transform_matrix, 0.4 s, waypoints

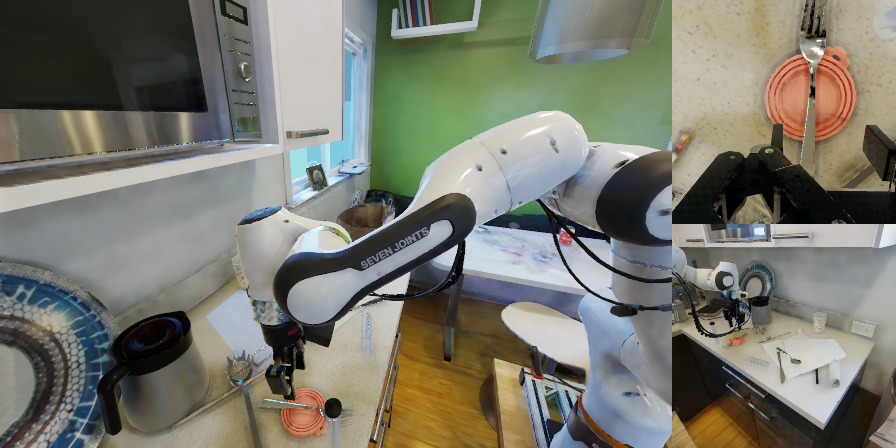R 573 226 92, -10 -3 -99, -26 97 0, 61. Camera 337 536 567, 40 -84 -36, -91 -42 0
matrix: -0.960 -0.260 -0.100 0.573 -0.259 0.966 -0.031 0.226 0.104 -0.004 -0.995 0.092; gripper: 0.061

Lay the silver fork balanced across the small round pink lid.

done
